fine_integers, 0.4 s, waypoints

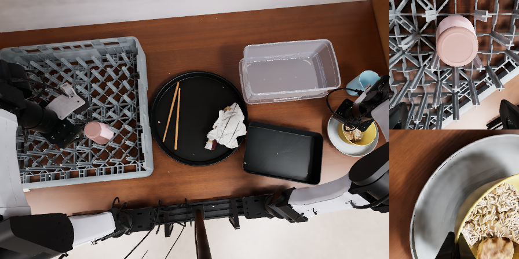R 261 -552 47, 3 -30 -95, -69 -69 20, 3. L 291 340 194, -1 0 -100, -70 -71 1, 77. Camera 143 3 778, 18 -2 -98, -11 -99 0
26128,-55167,4684,26540,-10643,2075,333,29118,33962,19364,29016,-11849,-165,7681

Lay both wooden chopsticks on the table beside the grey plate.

26128,-55167,5084,26614,-10553,2070,2620,29144,33961,19383,29060,-11811,-191,7702
